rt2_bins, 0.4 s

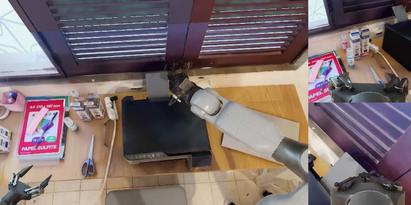R 669 -154 294, 72 31 -62, 62 -69 37, 0. L 307 375 247, 72 -39 -57, -47 -88 0, 89. Camera 136 -53 1203, 41 -3 -91, -7 -100 0

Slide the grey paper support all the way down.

0 168 152 104 134 135 123 255 128 128 128 128 128 128 0
